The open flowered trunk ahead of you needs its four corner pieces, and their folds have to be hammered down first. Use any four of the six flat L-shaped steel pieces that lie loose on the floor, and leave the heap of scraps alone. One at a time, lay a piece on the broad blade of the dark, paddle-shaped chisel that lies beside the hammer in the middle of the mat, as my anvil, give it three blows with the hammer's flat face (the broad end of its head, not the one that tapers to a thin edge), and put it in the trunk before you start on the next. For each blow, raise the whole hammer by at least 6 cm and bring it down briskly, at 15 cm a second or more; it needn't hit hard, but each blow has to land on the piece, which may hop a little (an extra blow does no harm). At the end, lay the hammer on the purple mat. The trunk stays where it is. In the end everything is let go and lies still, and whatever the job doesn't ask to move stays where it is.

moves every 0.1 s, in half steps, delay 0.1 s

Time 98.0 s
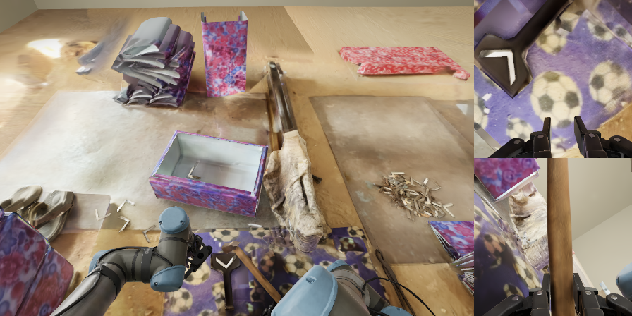C547 R538722304547502588549416476027 L460723332500600500440500420030

R500524500511500522490
R500520500487500476490
R500510500459498424490
R500500500440496386490
R502500500439498388490
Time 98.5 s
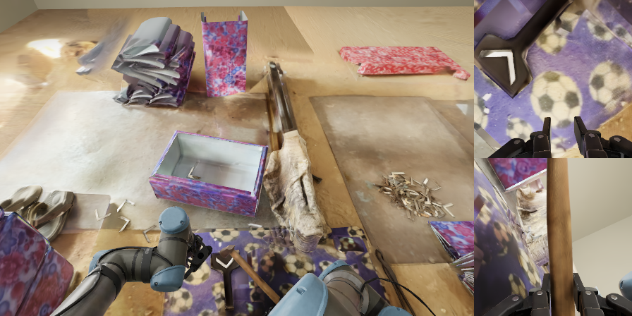C547 R538726304547503588530405487027 L460723332500600500440500420030

R502488500469500444490
R502476500500502500490
R500468500516500530490
R500468500510500519490
R500468500503500508490
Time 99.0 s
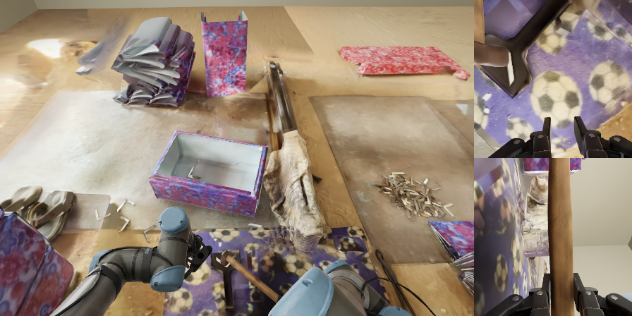C547 R538722304547502588504400501027 L460723332500600500440500420030

R500466500
R502466502
R502468502
R500468500
R500468500
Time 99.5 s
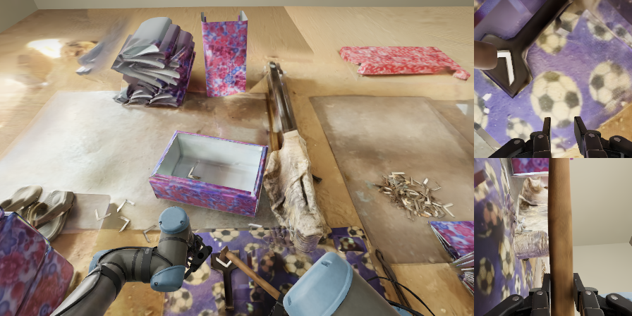C547 R539714304547503588506400500027 L460723332500600500440500420030

R500468500
R500468500
R500480500
R500490500
hold
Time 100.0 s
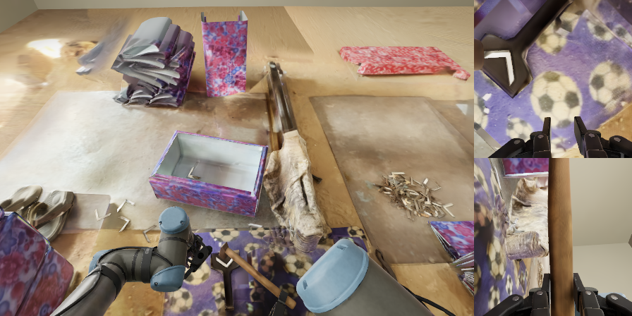C547 R538708304547503588507400500027 L460723332500600500440500420030

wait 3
R500512500507500511490
R502524502512500520490
R502524502510500517490
R502522502510500517490
R500526500511500522490
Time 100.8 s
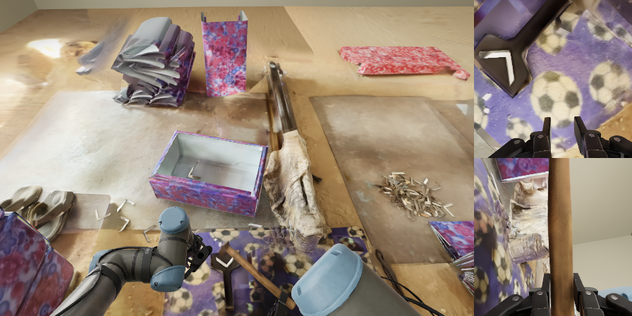C547 R539711304547503588516402494027 L460723332500600500440500420030

R500524500510500519490
R500524500510500519490
R500526502511500522490
R500522502512500518490
R502522500510500517490
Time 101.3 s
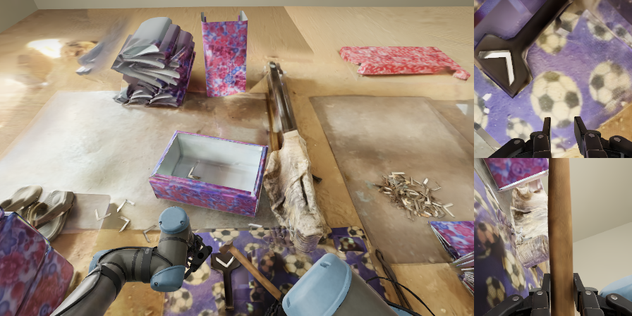C547 R539717304547503588533407486027 L460723332500600500440500420030

R502526500511502522490
R502524500510502519490
R500524502510502519490
R500526500511500522490
R500524500510500517490
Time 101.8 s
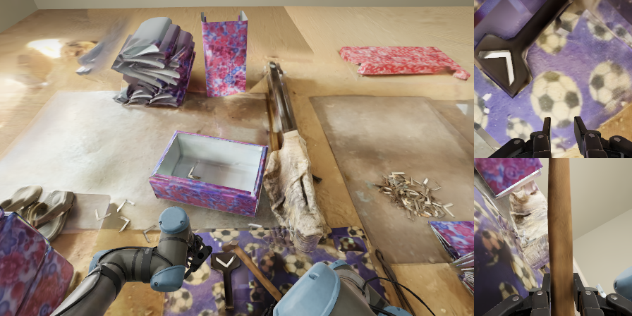C547 R539723305548503588548415477027 L460723332500600500440500420030

R500522500510500517490
R500526500511500522490
R500522500487498478490
R500510500459498424490
R500502500440496386490
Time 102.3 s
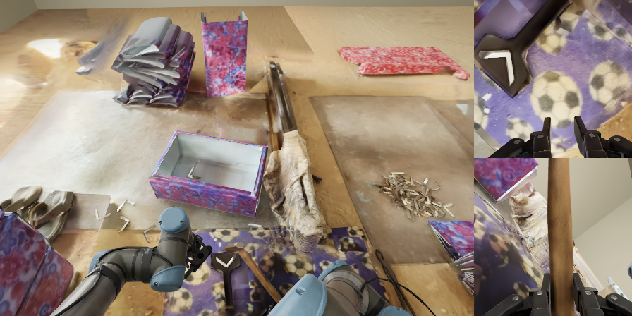C547 R539727305547503588547414478027 L460723332500600500440500420030

R500500500440498386490
R500490500469498442490
R500478500500500500490
R500470500516500530490
R500468500512500520490
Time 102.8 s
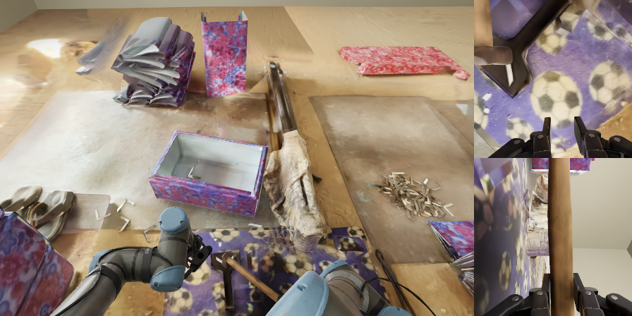C547 R539724305547503588501400503027 L460723332500600500440500420030

R500468500503500506490
R500468500
R500468500
R500468500
R500468500
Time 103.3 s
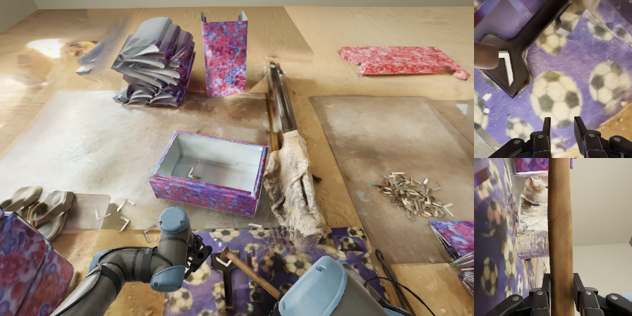C547 R539717305547503588506400500027 L460723332500600500440500420030

R498468500
R498468498
R498468498
R500492500507500511490
R500516500511500524490
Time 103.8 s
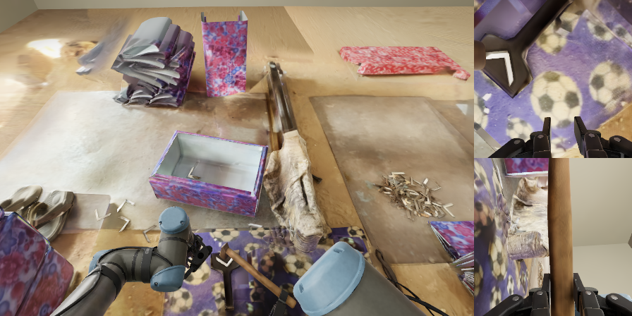C547 R539710305547502588507400499027 L460723332500600500440500420030

R500534500516502530490
R500534500514502530490
R500534502517502528490
R500534502516500530490
R502532502517500528490
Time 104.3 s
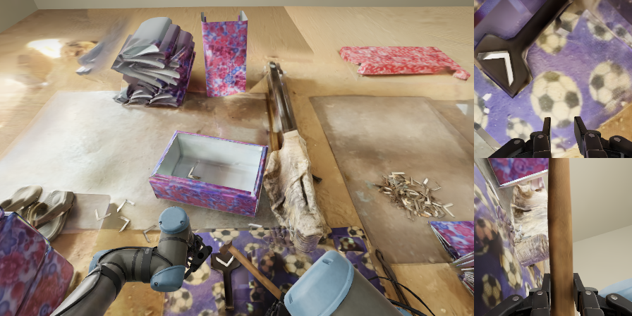C547 R539717305547502588531406486027 L460723332500600500440500420030

R502532500515500528490
R502532500515500528490
R500534502516500530490
R500534502516500530490
R500534500517502528490
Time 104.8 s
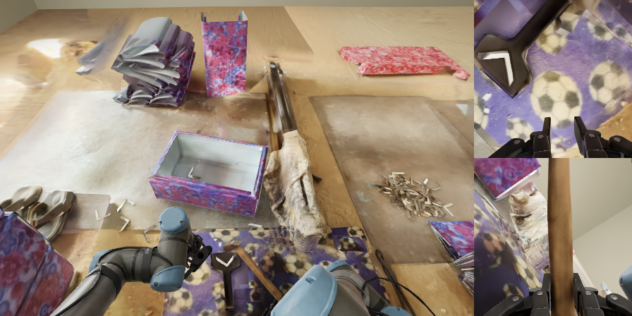C547 R539724305547503588550417476027 L460723332500600500440500420030

R500522500487500476490
R500510500459498422490
R500502500438496385490
R500500498439496388490
R500488500469498444490
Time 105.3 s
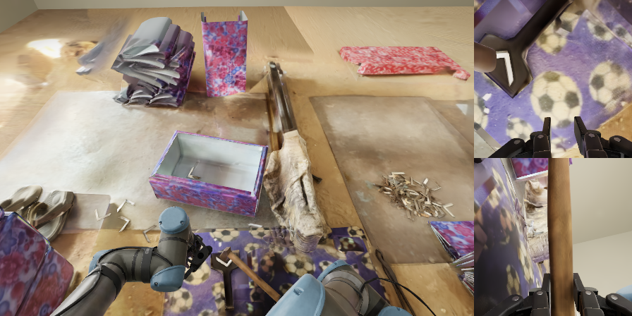C547 R539727305547503588512401497027 L460723332500600500440500420030

R500476500500500500490
R500470500517502528490
R500470500512502520490
R498470500503500506490
R498468500
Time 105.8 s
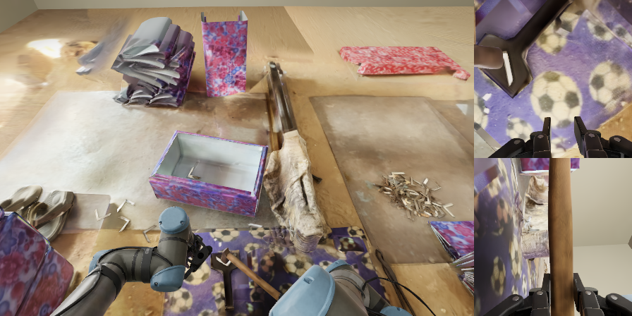C547 R540722305547502588506400499027 L460723332500600500440500420030

R500468500
R500468500
R500468498
R500468498
R500480498
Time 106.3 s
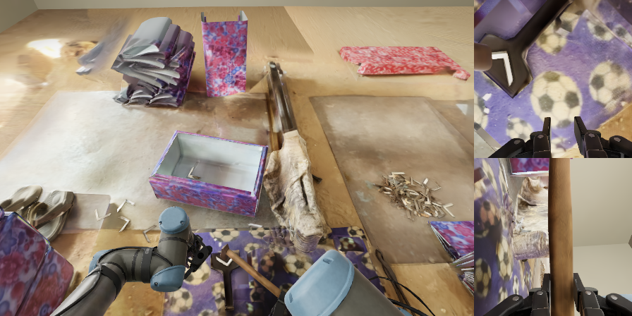C547 R540714305547502588506400499027 L460723332500600500440500420030

R500492500
hold
hold
R540512515503520504490
R631532536511562509490
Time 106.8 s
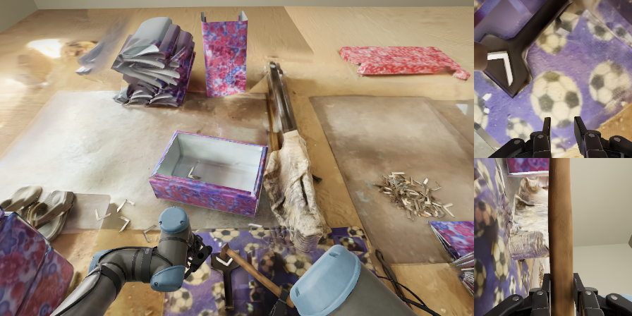C547 R540712306548502588506400499027 L460723332500600500440500420030

R707550540519598512490
R689542517517590510490
R597522500509546505490
R525506497502512500490
hold
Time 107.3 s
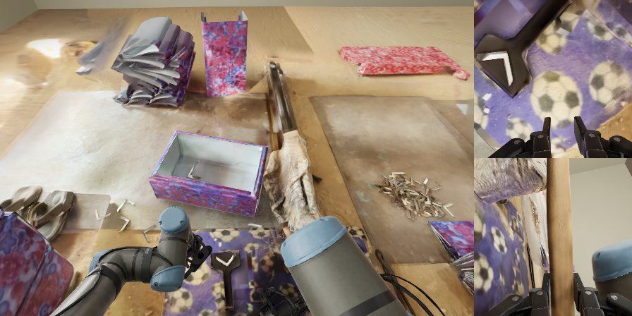C547 R572720310585500552509402485027 L460723332500600500440500420030

hold
hold
hold
L505502505
L522508515494498501500
L545518528490494501500
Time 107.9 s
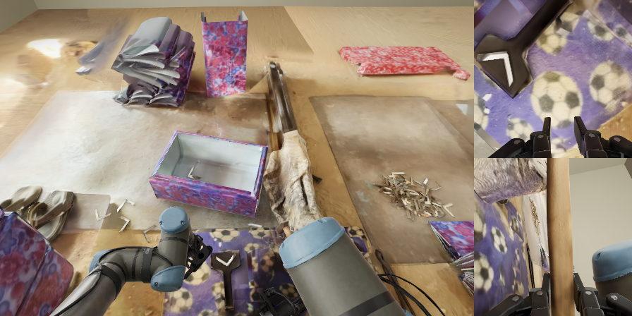C547 R571720310585500552509401485027 L461724333500600500440500420030

L568532539486492502500
L586548541483492504500
L596562536483492506500
L594570526485492508500
L579566514489492507500
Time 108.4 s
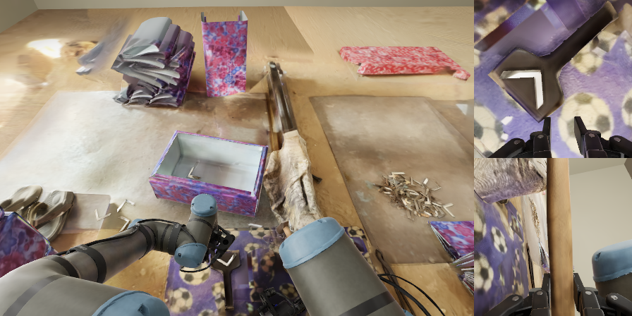C547 R571720310585500552509401485027 L478733341498599488445488417030

L552548506493496505500
L524522503
L506506501
hold
hold
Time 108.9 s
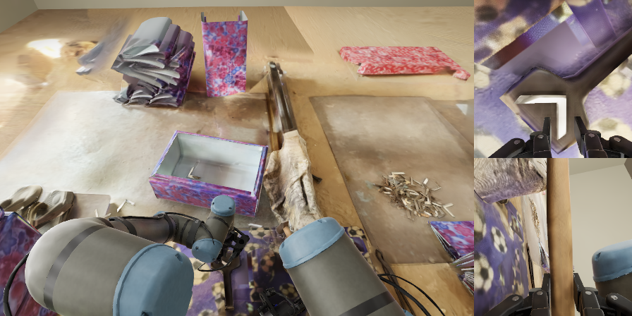C547 R571720310585500552509401485027 L487741342495599484447484416030

hold
L498504498500496500500
L498506498
L498508498500494502500
L498506498
L498506498500496502500
L500504498
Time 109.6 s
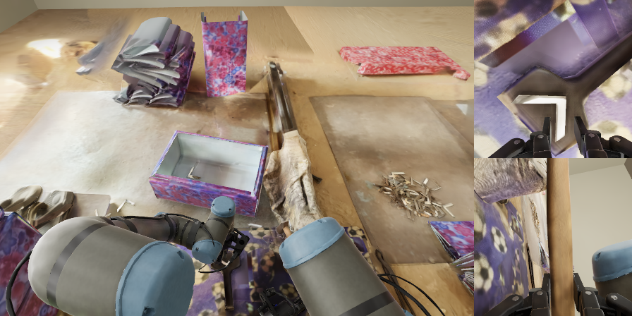C547 R571720310585500552509401485027 L487742342495599484450483415030

L500506498
L500506498
L498506498
L498506498
L498506498
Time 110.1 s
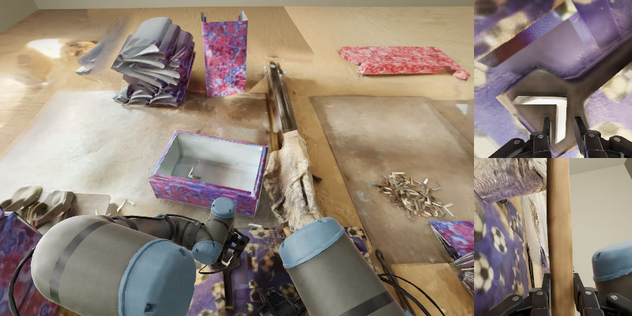C547 R571720310585500552509401485027 L487743341495599484451483415030

L500506500
L500506498
L500506498
L498506498
L498506498
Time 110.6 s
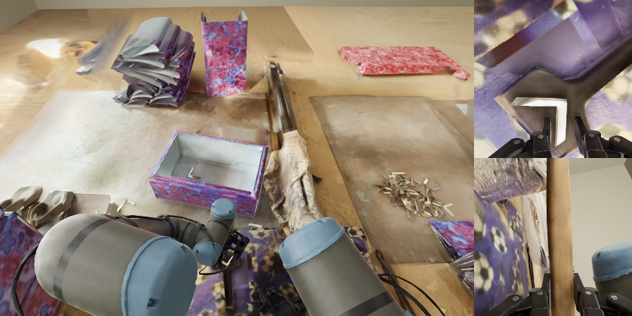C547 R571720310585500552509401485027 L487744341495599484451483415030

L498504500
hold
hold
hold
L500500500500498500470
L500500500500498500470
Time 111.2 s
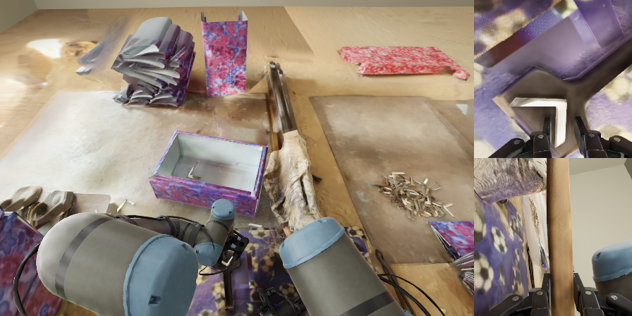C547 R571720310585500552509401485027 L487745341495599484451483415028

L500500500500498500472
L500500500500500500488
L502488502500500500489
L501476504500500500489
L503466506
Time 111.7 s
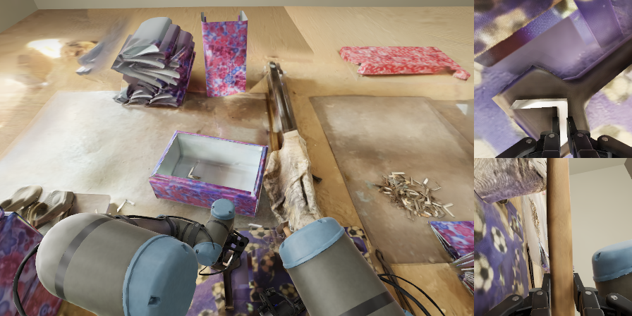C547 R571720310585500552509401485027 L486744341495598483451483414012

L503468506
L503468506
L503468506
L501478504
L501490504
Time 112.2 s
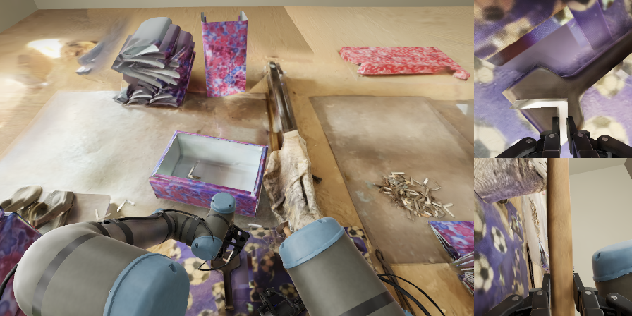C547 R571720310585500552509401485027 L487737342495598483451483414012

hold
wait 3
L501490510
L500466532
L498430564502496498490
L493392592504494499490
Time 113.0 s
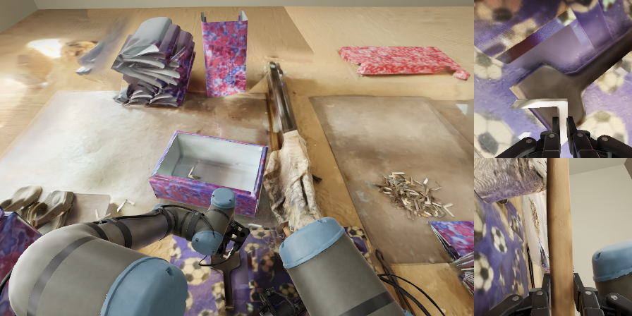C547 R571720310585500552509401485027 L487733346495598484452483414012

L485358605506492499490
L477328606506492499490
L466304597508490499490
L458290577508490499490
L453290553508490499490
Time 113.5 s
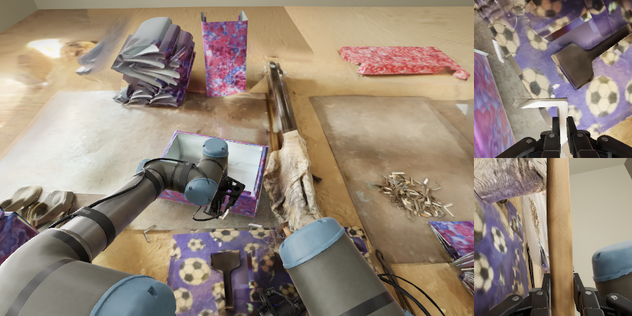C547 R571720310585500552509401485027 L481691370497599489458488410012

L452304530506492499490
L456330511506492501490
L464368500504494500490
L476416495
L488464497
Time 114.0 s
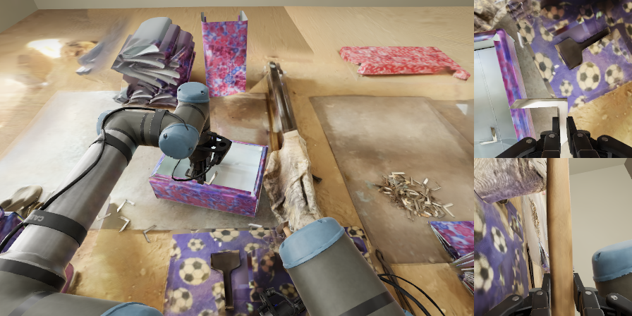C547 R571720310585500552509401485027 L473657374498600492463492407011

L498490500
hold
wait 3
L501508512
L498532548502498500490
L496570598504496499490
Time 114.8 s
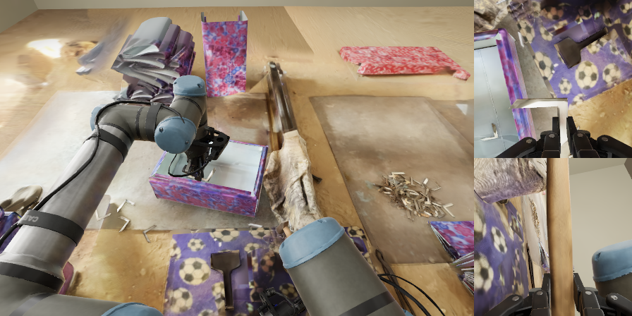C547 R571720310585500552509401485027 L472655375498600492463492407011

L490610642504494499490
L485646669504492499490
L477678683504492499490
L470706678504490499490
L464724663504490499490
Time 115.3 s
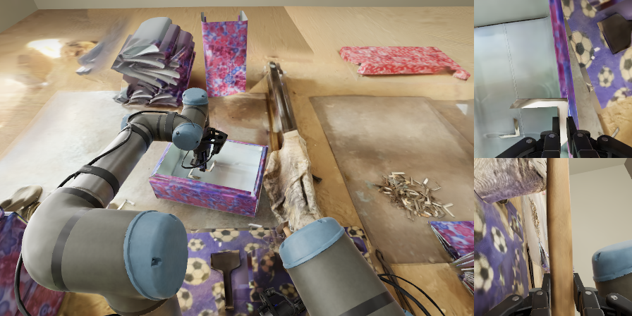C547 R571720310585500552509401485027 L469686409499600496468496405011

L460730640504490500490
L460720612504492500490
L464694582504492500490
L471654555504494499490
L482596530
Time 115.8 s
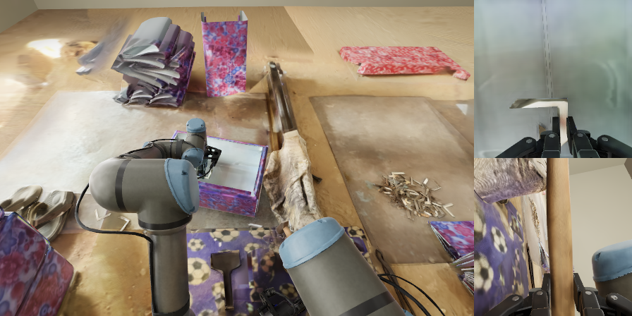C547 R571720310585500552509401485027 L459738438500600499475499403011

L492542513
L498510504
hold
hold
hold
L500502500500500500519
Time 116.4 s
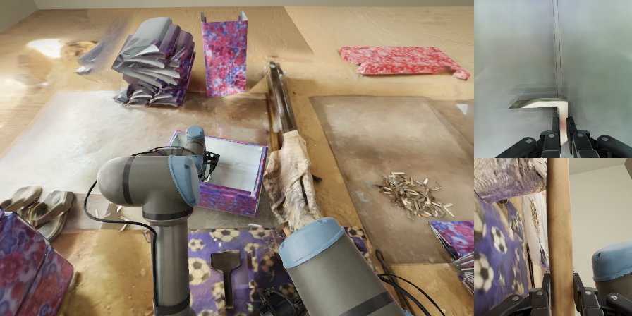C547 R571720310585500552509401485027 L458743440500600500476500403012

L500500500500500500519
L500500500500500500519
L500500500500500500508
hold
hold
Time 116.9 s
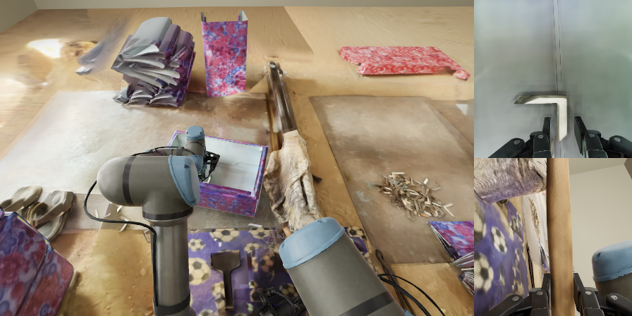C547 R571720310585500552509401485027 L458743440500600500476500403030

L490478499500496500500
L461422493500488500500
L422344478500476500500
L389278456502464502500
L374242424502456502500
L374234392502454502500
